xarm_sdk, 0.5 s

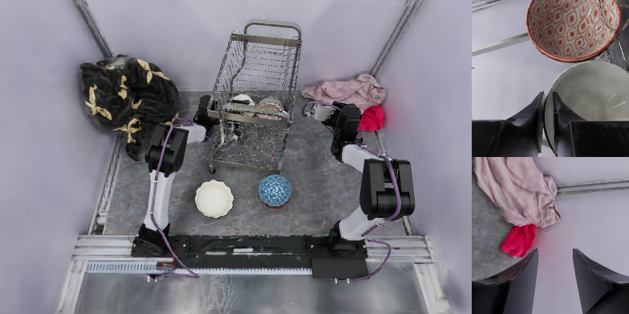R 472 -385 181, 94 -21 -26, 20 -27 94, 40. L 543 -2 137, 29 -95 -10, 16 15 -97, 9. Camera -168 16 955, 49 3 -87, 1 -100 -3
right.set_servo_cartesian([471.8, -385.4, 181.4, 105.6, -12.3, 73.8])
right.set_gripper_position(382)
left.set_servo_cartesian([542.6, -1.8, 137.3, -96.0, 11.5, -164.2])
left.set_gripper_position(86)

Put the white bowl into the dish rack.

right.set_servo_cartesian([472.0, -385.5, 181.7, 105.5, -12.3, 73.9])
right.set_gripper_position(383)
left.set_servo_cartesian([543.5, 0.7, 135.1, -98.4, 6.4, -162.7])
left.set_gripper_position(0)
